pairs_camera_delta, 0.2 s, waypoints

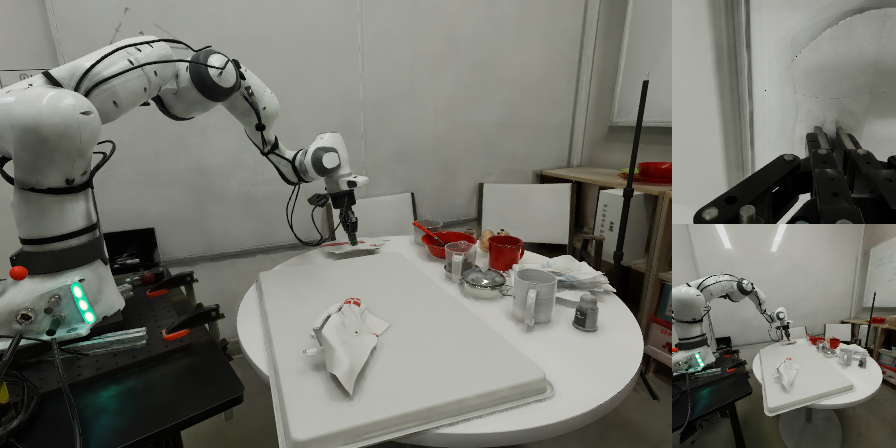R 55 55 1253, 23 96 17, -27 -11 96, 9. Camera 459, -5 -96 -28

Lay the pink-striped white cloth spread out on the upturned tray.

position x=-10 y=-11 z=-62 rotation rx=-6.4 ry=+1.5 rz=+1.5 grip=-9
